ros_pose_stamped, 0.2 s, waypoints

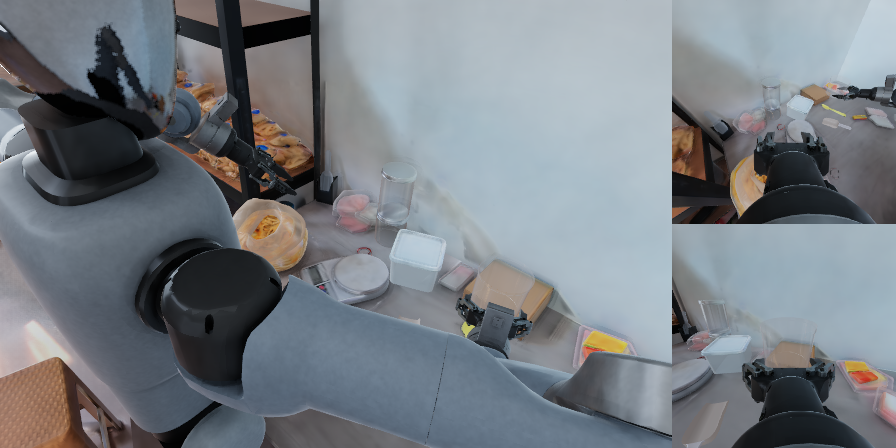R 576 -275 117, 90 29 -33, 31 -95 0, 99. L 430 206 264, 61 -43 -66, -57 -82 0, 63. Camera -121 -455 787, 59 55 -60, 69 -72 1
right_pose: {position: {x: 0.5763, y: -0.2747, z: 0.1170}, orientation: {x: -0.807, y: -0.126, z: -0.570, w: 0.092}}
right_gripper: {position: 0.0987}
left_pose: {position: {x: 0.4299, y: 0.2058, z: 0.2638}, orientation: {x: 0.870, y: -0.273, z: 0.392, w: 0.123}}
left_gripper: {position: 0.0634}

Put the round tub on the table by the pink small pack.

right_pose: {position: {x: 0.5720, y: -0.3281, z: 0.1035}, orientation: {x: -0.813, y: -0.106, z: -0.568, w: 0.075}}
right_gripper: {position: 0.0938}
left_pose: {position: {x: 0.4299, y: 0.2059, z: 0.2637}, orientation: {x: 0.870, y: -0.273, z: 0.393, w: 0.123}}
left_gripper: {position: 0.0618}
